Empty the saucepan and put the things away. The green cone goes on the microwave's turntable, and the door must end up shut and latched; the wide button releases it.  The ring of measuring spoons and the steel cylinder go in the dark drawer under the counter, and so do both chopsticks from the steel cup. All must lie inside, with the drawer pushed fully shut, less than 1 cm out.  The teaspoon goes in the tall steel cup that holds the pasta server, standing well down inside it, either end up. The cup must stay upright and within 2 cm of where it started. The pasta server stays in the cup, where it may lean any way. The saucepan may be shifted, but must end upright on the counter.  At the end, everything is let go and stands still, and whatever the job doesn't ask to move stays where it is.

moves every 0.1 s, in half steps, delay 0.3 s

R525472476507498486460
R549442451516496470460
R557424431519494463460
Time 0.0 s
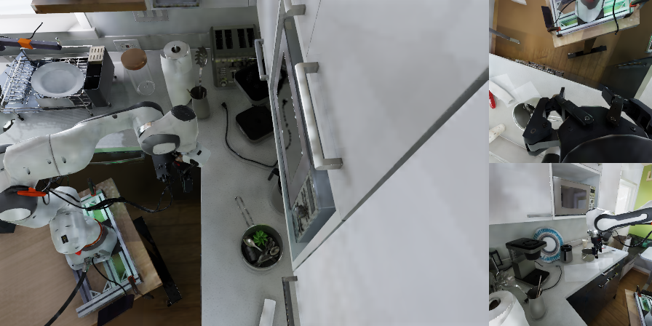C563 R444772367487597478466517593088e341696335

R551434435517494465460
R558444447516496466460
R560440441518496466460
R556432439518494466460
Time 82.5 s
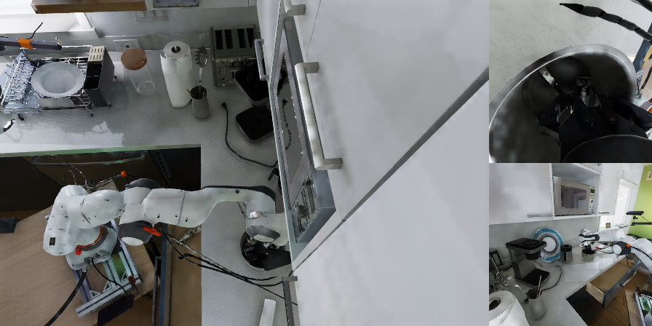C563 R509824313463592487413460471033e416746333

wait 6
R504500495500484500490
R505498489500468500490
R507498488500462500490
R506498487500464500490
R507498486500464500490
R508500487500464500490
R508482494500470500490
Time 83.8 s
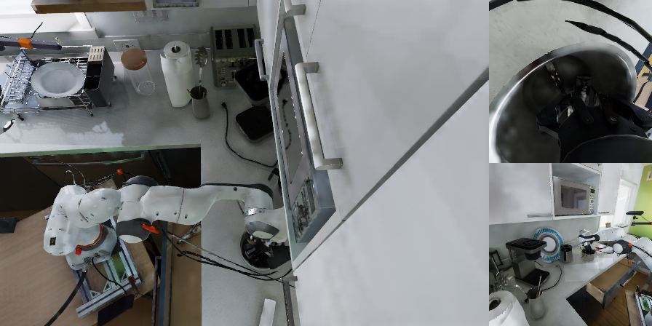C563 R510823311467592478423460450033e415743334

R509468496500478500490
R509444503510490493490
R507434507518500488490
R503436508527504482490
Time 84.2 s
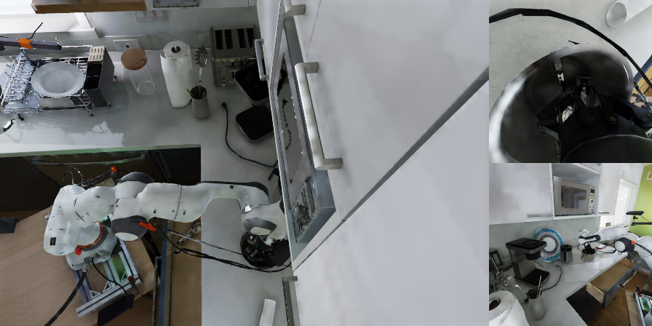C563 R513820310473592471436461434033e412737334

R502450506529506478490
R494462509529508478490
R486458507529510478490
R474454508527516480490
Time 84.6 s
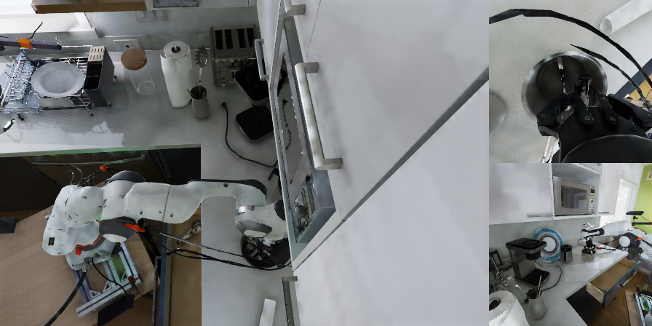C563 R514807311485598487431480431033e405728331

R469456508526518481490
R480478506515510490490
R495496503505502497490
R505508504
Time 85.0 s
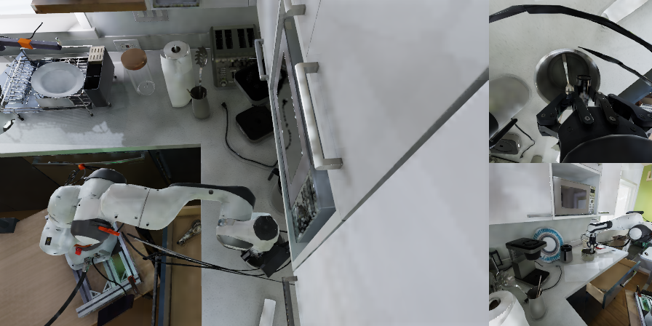C563 R510797313499600507422504437033e395717328

R504504499
R502496496
hold
hold
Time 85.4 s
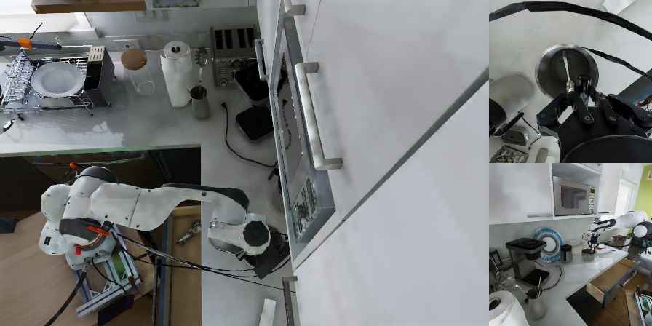C563 R509796314501600509422506438033e391714327

hold
hold
R478498507500516500490
R456496513499532503490
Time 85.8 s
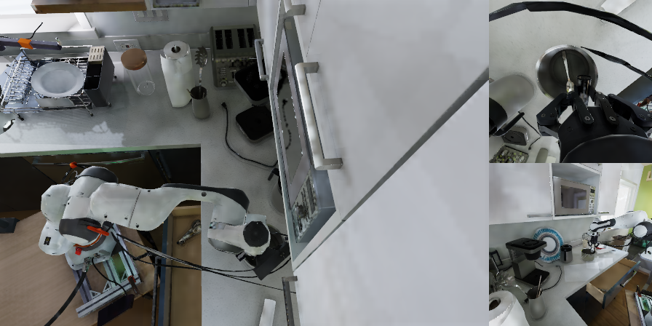C563 R510796313501600509422506438033e389712328

R441492515497538502490
R443492516496538501490
R448496513496536501490
R447498514498536501490
R446496512498536501490
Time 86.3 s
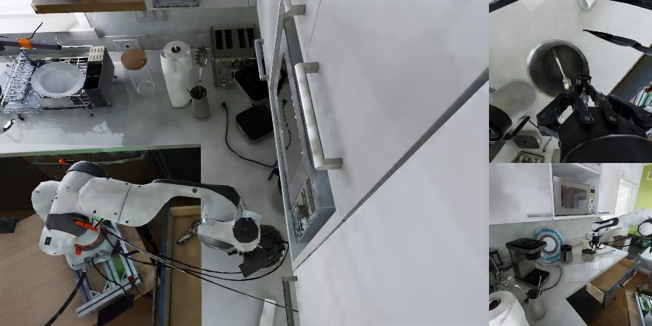C563 R500794316501600508408504461033e382707330

R443498511496536501490
R438506512496536501490
R437510513497536502490
R433518508497536502490
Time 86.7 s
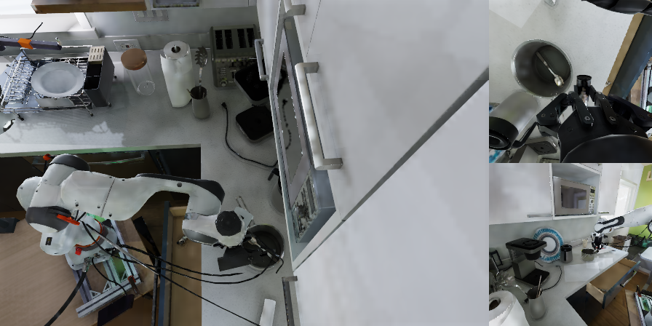C563 R489794318502600506401502487033e371702332

R432522506496534501490
R451518506497522499490
R452520503497518499490
R448526501498524501490
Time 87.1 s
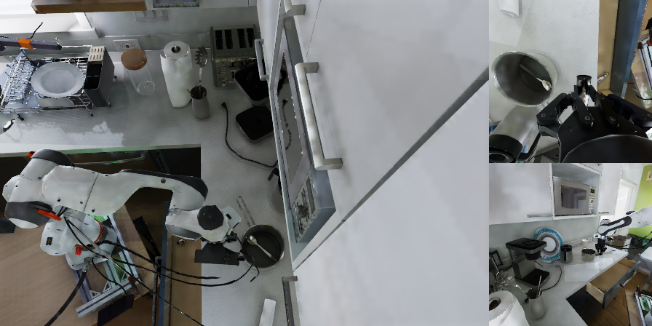C563 R475797320501600504401500515033e360699334

R441532501497524499490
R439530502497524499490
R439528502496526501490
R442528503496524501490
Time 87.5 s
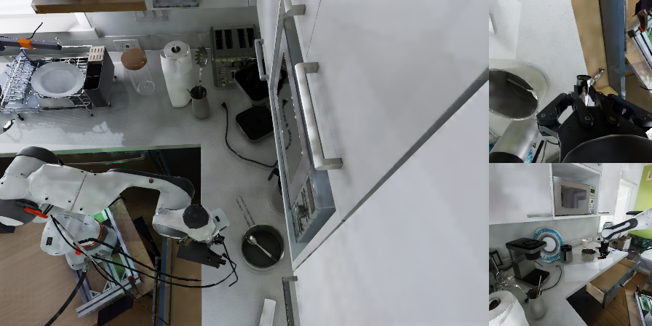C563 R464802321501600503405500530033e351697335

R445530503497522499490
R442534503498524501490
R441536501498524501490
R449544503497520499490
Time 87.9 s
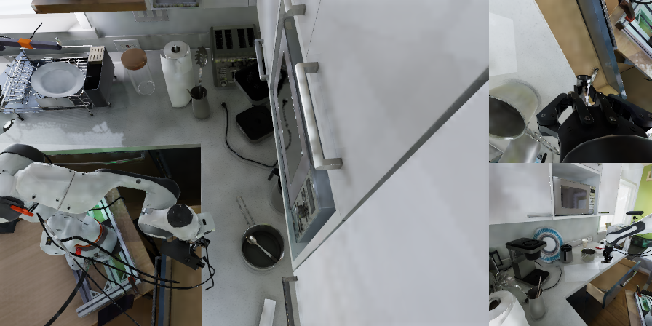C563 R452808322500600502412500547033e342696337

R456552503497518499490
R461562502497516499490
R478538500497510499490
R490540499
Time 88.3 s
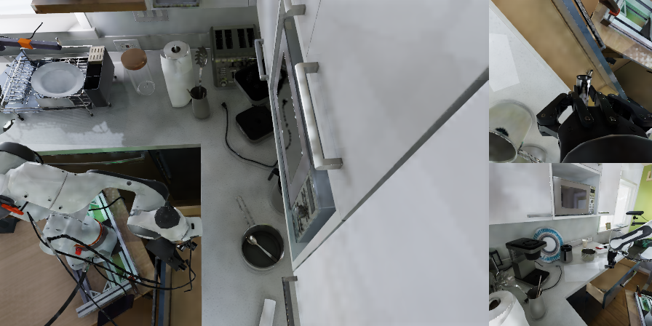C563 R441817322499600501421499561033e336696338

R496554498500502500490
R492578498500504500490
R497550499
R500540500
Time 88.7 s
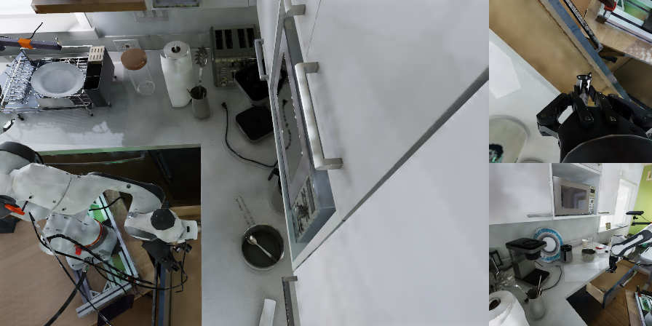C563 R438827323499600500424499565033e339696338

R501552502
R500578500
R503552501
R503540501
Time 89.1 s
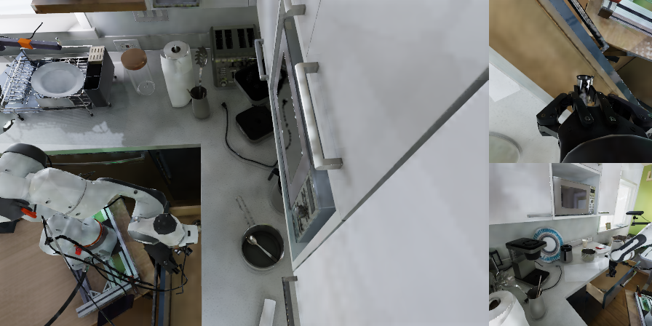C563 R437838322499600500425499566033e348697336

R501550502
R498572501
R501554502
R503530501
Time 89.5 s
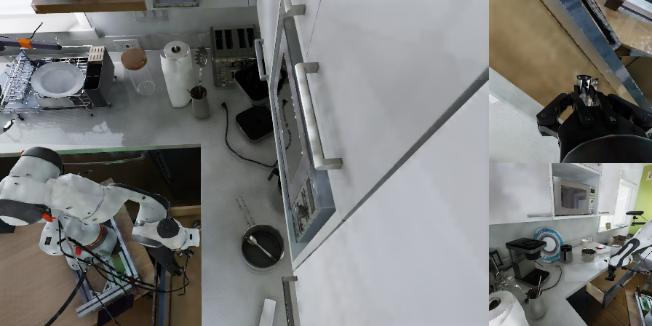C563 R437849322499600500425499566033e359698334

R501526502
R499536503
R501532502
R503520501
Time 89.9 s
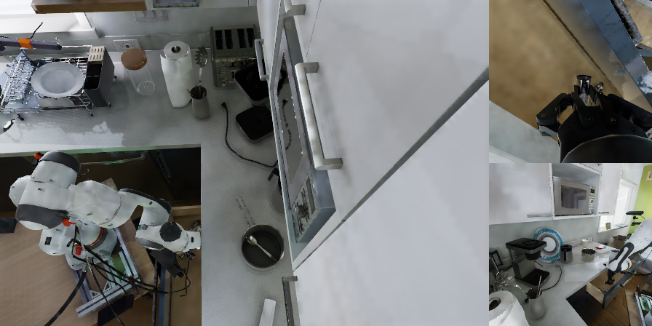C563 R437859322499600500425499566033e370701333

R501514502
R500516500
R500516500
R501514502
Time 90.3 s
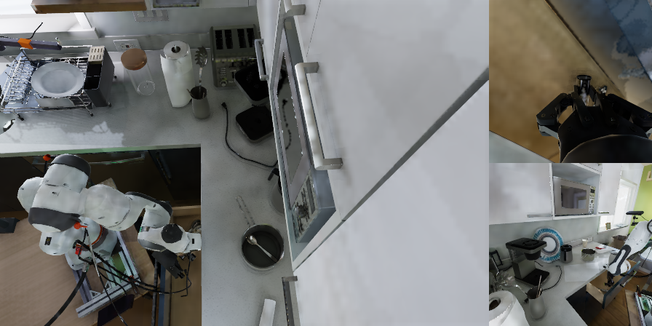C563 R437864322499600500425499566033e375704332

R501514502
R500508500
R500504500
hold
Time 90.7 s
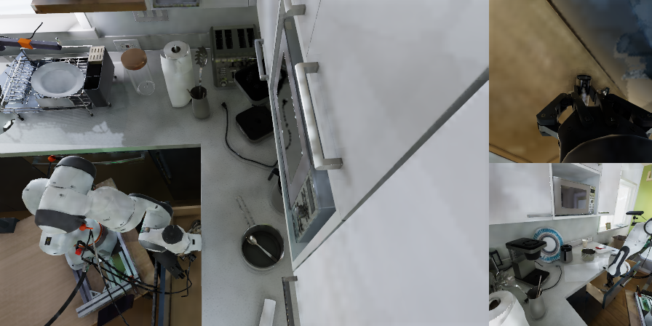C563 R437867322499600500425499566033e378705331

hold
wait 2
R498500501499500498515
R498500501499500498515
R498500501500500500515
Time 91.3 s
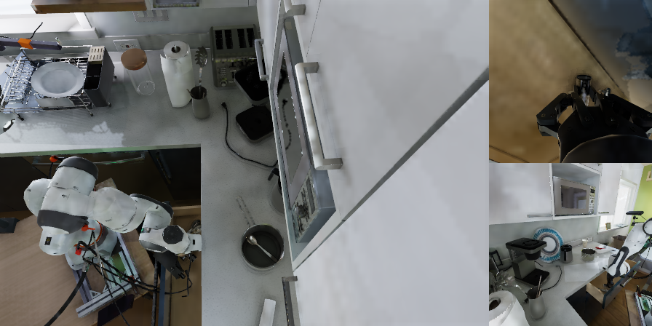C563 R437867322499600500425499566033e379706331

R500498500500500500508
hold
hold
hold
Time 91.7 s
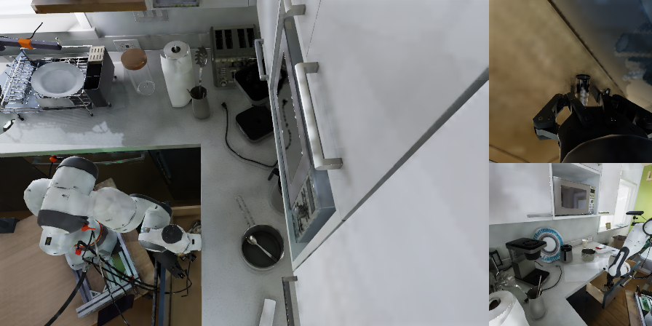C563 R437867322500600500425500566048e379706331

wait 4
R500468500
R500436500
R496414501
R493418500
R496428501
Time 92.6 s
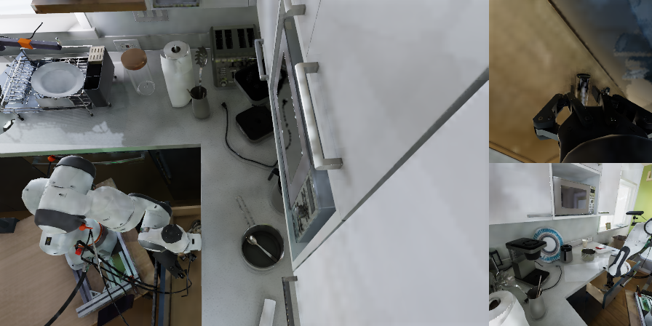C563 R438861322500600500425501566047e373703332

R497426499
R498410501
R499396503
R504396524507496500482
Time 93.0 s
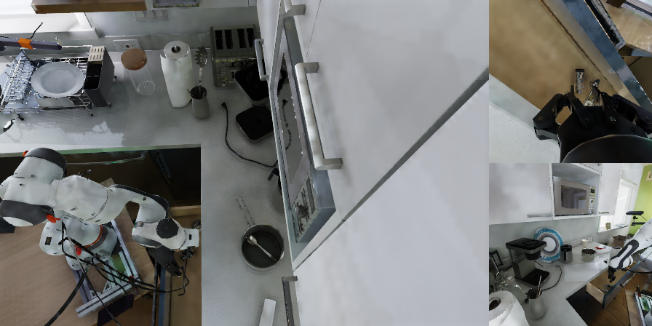C563 R437845322500600500425501566047e354698335

R505404544513492498482
R507426572521486496486
R507434584524484493500
R510442594529484493500
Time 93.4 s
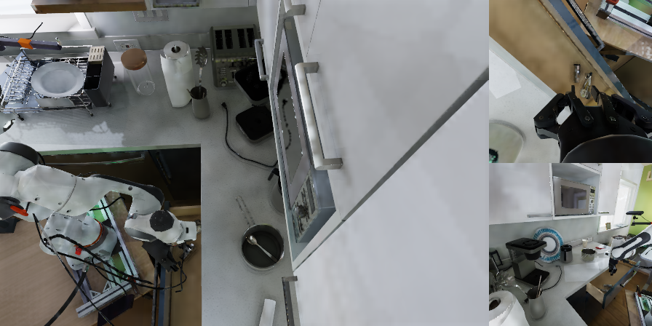C563 R438823327502600504423499564034e336697337

R511442593527484494500
R510442592527482494500
R509440593526482492500
R509440593528484491500
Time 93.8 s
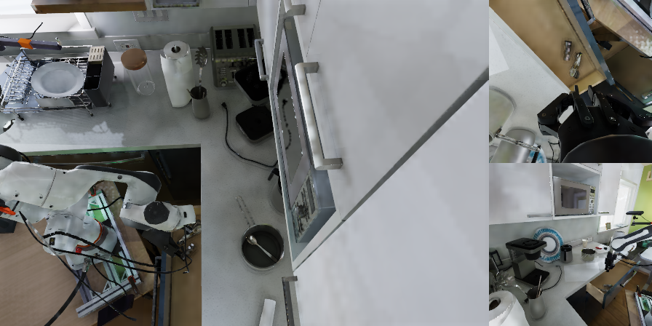C563 R440810346505597523415492553029e327698335

R510440592529484493500
R510442592529484493500
R512442590527484494500
R510442592526482492500
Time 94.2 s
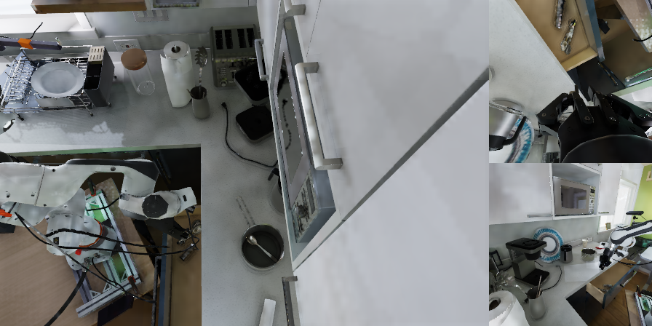C563 R442798366507590543409488539029e325698332

R511442593526482492500
R512442590527484494500
R512442590527484494500
R515442591526482492500
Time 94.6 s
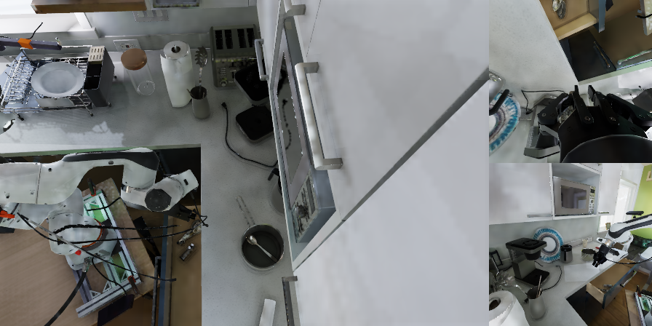C563 R444785385506579560404488525029e327698329

R513442592526482492500
R511452582523486495500
R510462565518488495500
R508468559518490495500
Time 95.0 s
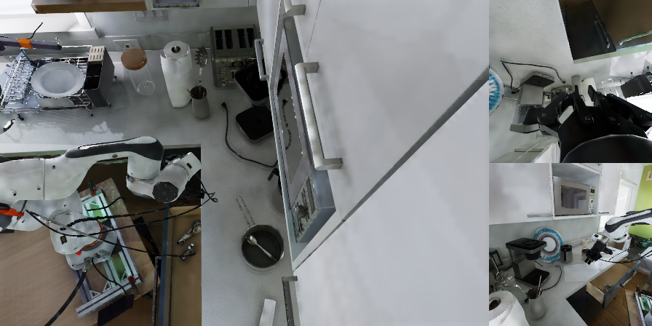C563 R446772405501566575401490510029e332697329

R505480537511494498500
R508494541506496498500
R509496557508494497500
R511496579511492498500
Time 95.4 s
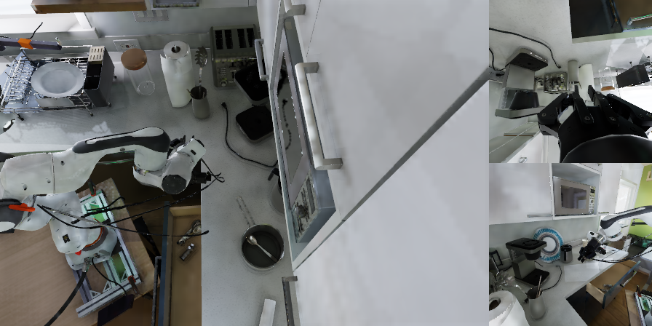C563 R447766417498557582400493502029e338697331

R509502547506496498500
R509500539506498498500
R506498553508498497500
R509508578506494498500
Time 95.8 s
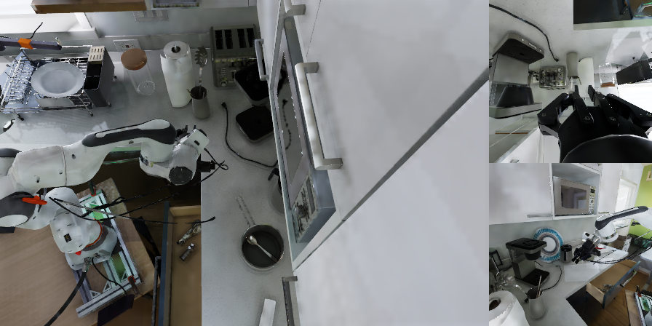C563 R449766429495552585400494497029e344696334

R510510551
R509502542504498499500
R507498551508498497500
R506506570508494497500
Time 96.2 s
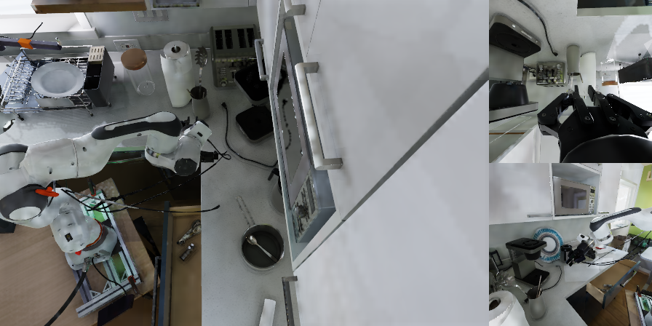C563 R450767441493549587400496494029e349697338

R511510553
R510500534504498499500
R505496530
R503504537504498499500
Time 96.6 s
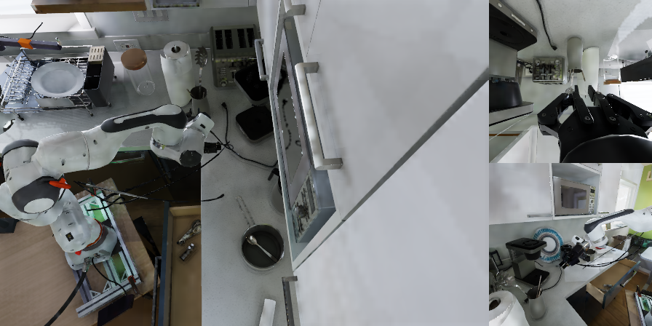C563 R451767451491545589400497492029e355698343

R505506533
R505502523504498499500
R504498517
R502502518
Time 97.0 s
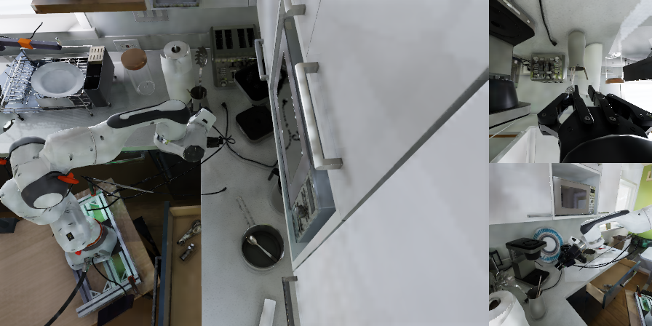C563 R452767457491543590400498491029e358699346

R502504518
R502502518502498499500
R502502518
R502500511
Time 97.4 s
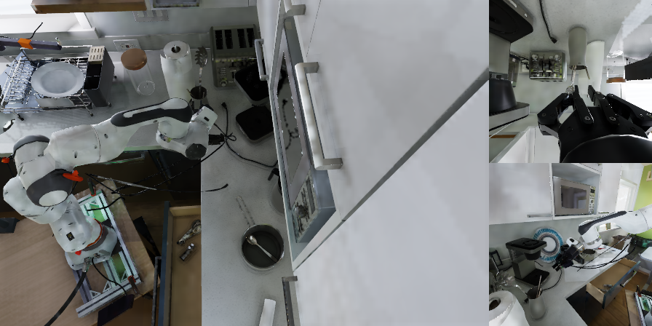C563 R452767460490542590401499490029e360699347

R501500504
hold
hold
hold
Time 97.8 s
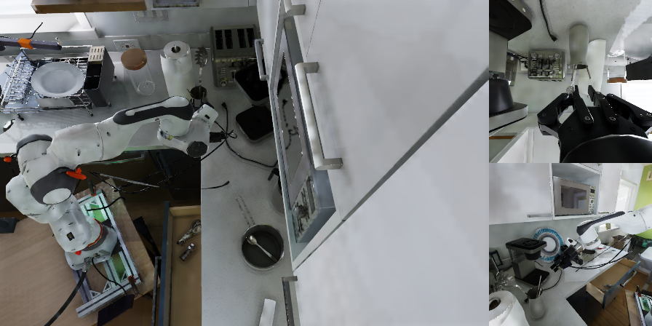C563 R452767462490541591401499489029e362700349

R509516525504504509500
R516532549507506517500
R521542561507506517500
R518532556504506514500
R510514541504504509500
R507512536503502508500
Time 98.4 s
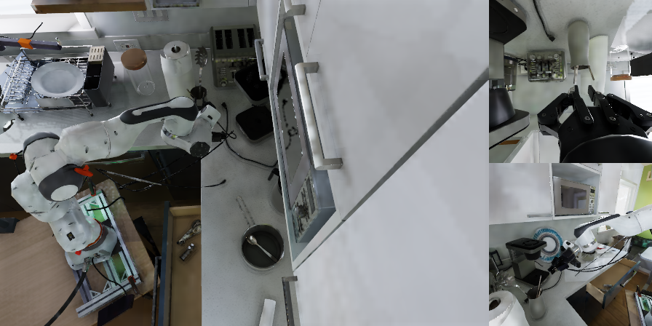C563 R455774470489537592401490492029e366702353

R507516529502502506500
R505510518
R501504516
R499502517
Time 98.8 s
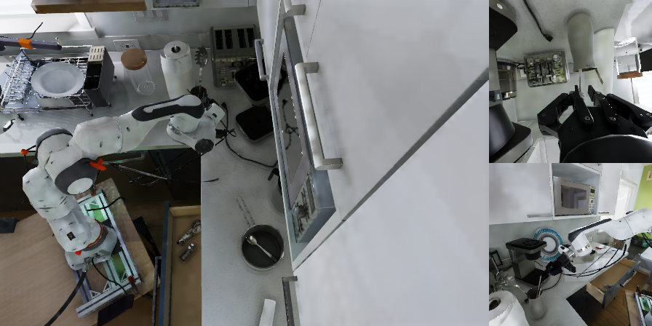C563 R456777477489534593401484494029e371705358

R500506519
R499508517501502502500
R501504516
R498504516
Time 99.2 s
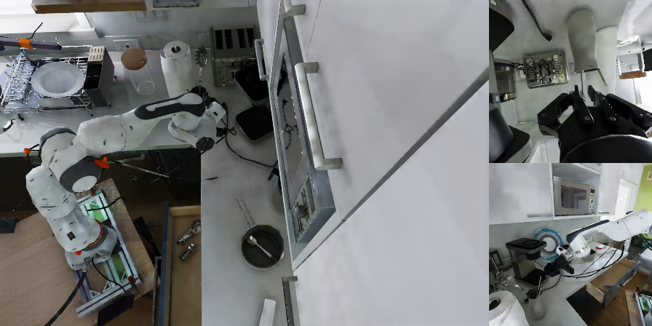C563 R456778480489534593401484494029e372706359

R500504514
R501502509
hold
hold
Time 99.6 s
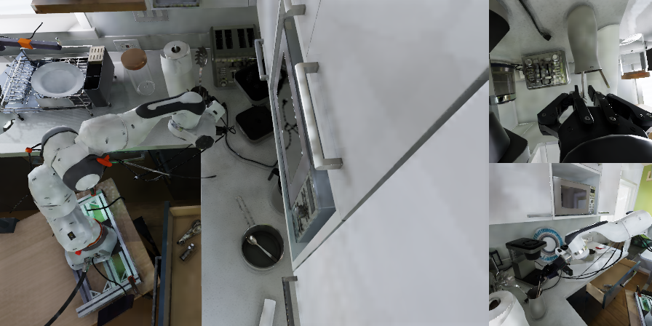C563 R456779483490534594402483495029e373707361

hold
hold
R500500500500500500471
R500500500500500500471
R500500500500500500474
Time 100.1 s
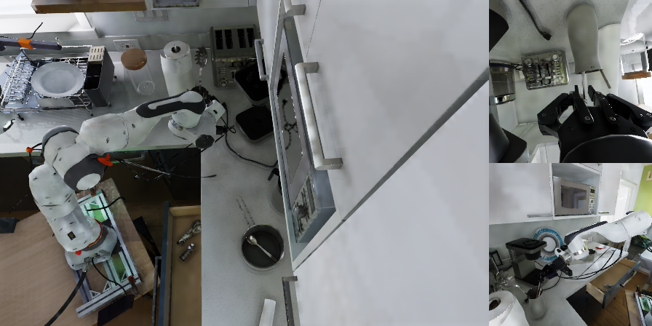C563 R456779483490534594402483495029e373707361

R500500500500500500484
R500500500500500500493
hold
hold
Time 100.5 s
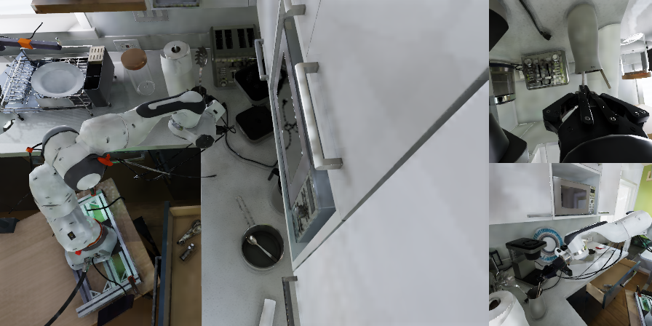C563 R456779483490534594402483495004e374707361

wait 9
R503460491
R507422481
R506394472
R503404472
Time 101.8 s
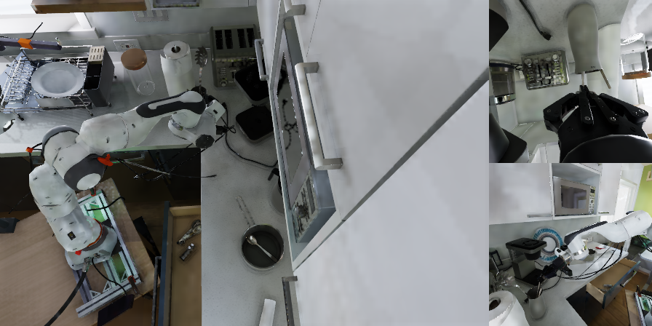C563 R457777483490534594402483496004e372706360

R503416476
R503412476
R504408473
R504408473
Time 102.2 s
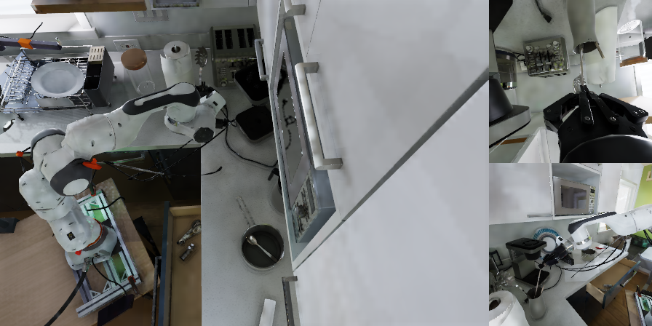C563 R458756478490533594401484496004e367703355

R503420465488496501496
R500428457478496500496
R496448447471494500496
R494466447467494500496
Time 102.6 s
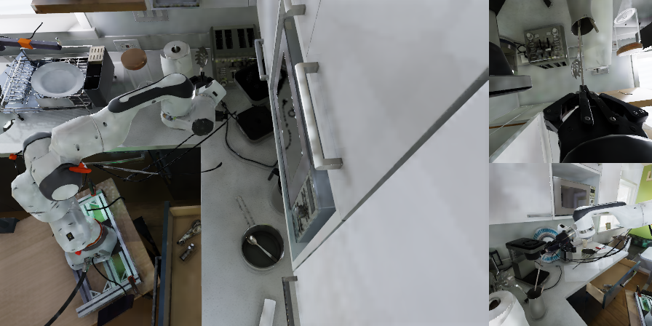C563 R459736473490535593401484495004e364701351

R498492468478496500496
R502496492493500500496
R499508503
R500506500
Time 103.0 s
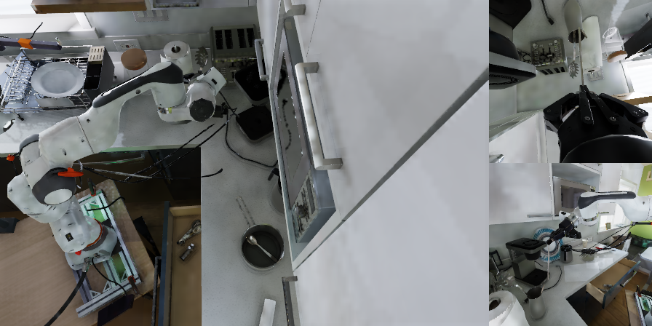C563 R459727463487552584401484495004e362700349

hold
hold
hold
hold
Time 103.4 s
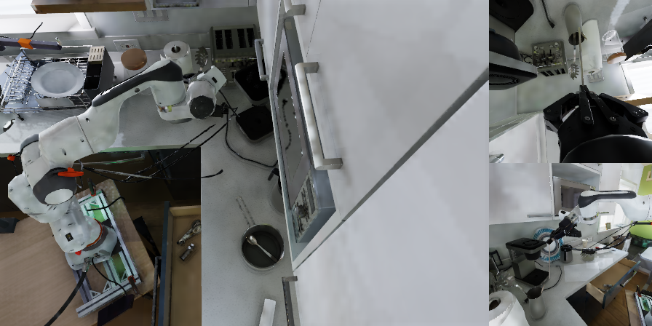C563 R459728463487552584401483495004e363700349

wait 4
R502504496e500500500
R506514484494502499496e498498497
R514532467488504496496e493498493
R522548447481508496496e490496488
R527560429477510494496e486494486
R530572411471512493496e482494483
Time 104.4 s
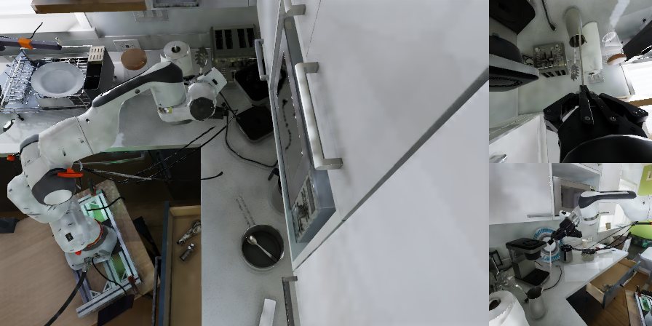C563 R460731460489556582401484497004e362700348

R529580395468512492496e478492481
R529586380464514493496e475492480
R526588365461514492496e472492480
R521588354457514490496e468492480
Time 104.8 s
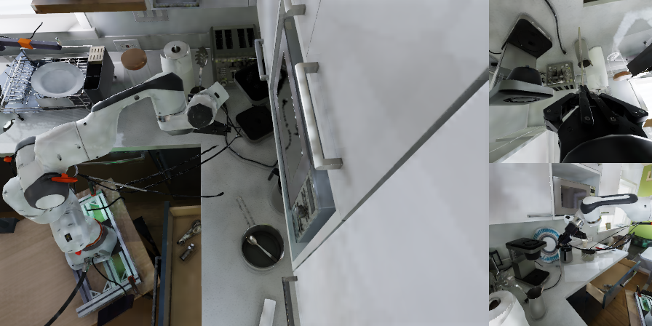C563 R466746442498571570401489508004e358699344

R513588343456512491496e465494480
R510586333453512490496e465494483
R503580328451510491496e463496484
R493572327450510490496e458496487
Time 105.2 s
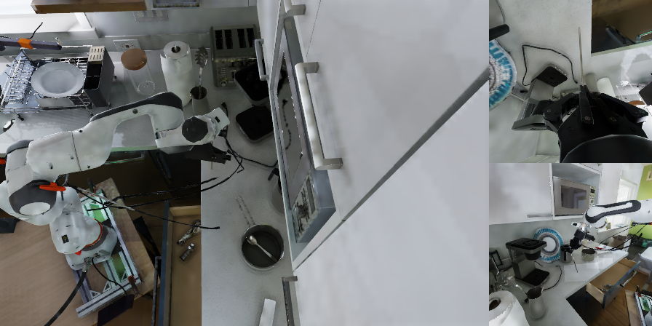C563 R471765410508589546402499519004e353697340

R485566328451508491496e456498488
R477560331451504491496e453498490
R472554334452502493496e455500494
R467546345454500492496e455500496
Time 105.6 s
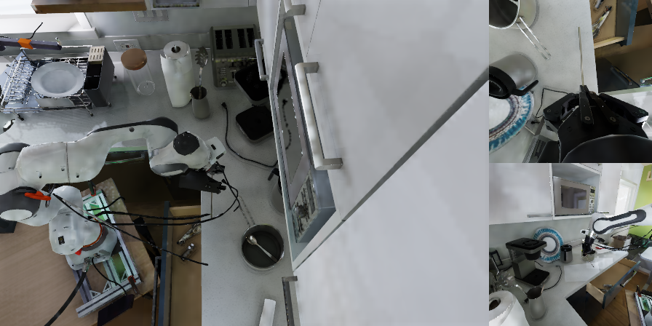C563 R470781373515598511404512523004e345696337

R462540355457498493496e454502499
R459534369459496496496e456504503
R457528380460496498496e461504507
R458524393463494498496e464504507
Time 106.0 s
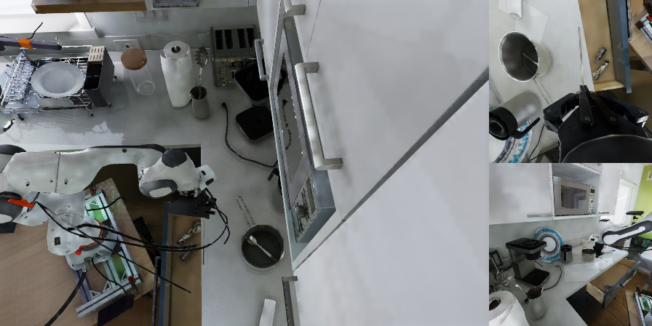C563 R463791340519596479404523517004e336697336

R458522408467492498496e464506507
R460520421472492497496e465506509
R463518433474492500496e471506510
R466516446477492501496e476506511
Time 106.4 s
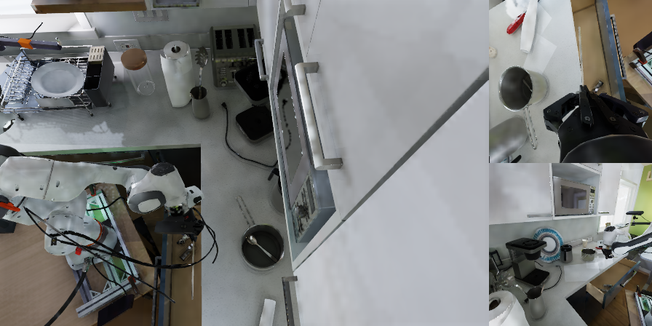C563 R453797316520587455404526506004e328697337

R474512457481492500496e481504510
R478508467486494500496e482504509
R485506477490496499496e488504508
R494502487494498499496e494502506
